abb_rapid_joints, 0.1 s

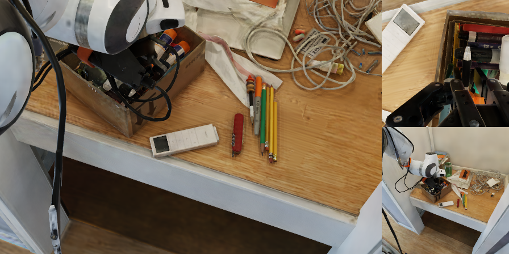R joints 13 27 -6 -117 4 144 14, 591 72 90, 0 0 -100, 15 99 0, 24. Camera 85 -266 930, 46 21 -86, 41 -91 0
MoveAbsJ [13.2,27.4,-6.4,-117.5,3.7,144.3,14.1], vmax, fine, tool0;
g_MoveTo 23.5;

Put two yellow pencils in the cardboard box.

MoveAbsJ [13.3,24.5,-6.8,-117.9,3.2,141.8,14.3], vmax, fine, tool0;
g_MoveTo 25.2;
